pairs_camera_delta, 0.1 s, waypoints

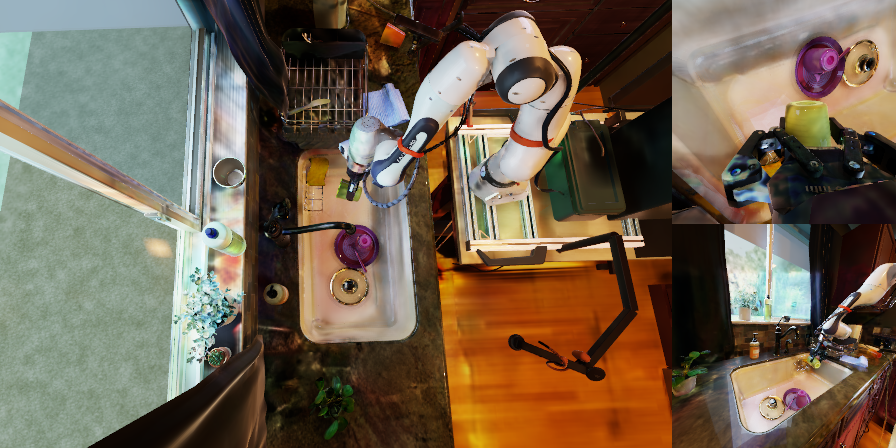R 61 -119 1285, -9 49 87, -29 82 -50, 66. Camera 1233, 0 -22 -98

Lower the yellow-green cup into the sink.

position x=-7 y=+23 z=+81 rotation rx=-4.1 ry=-0.4 rz=+0.9 grip=-41
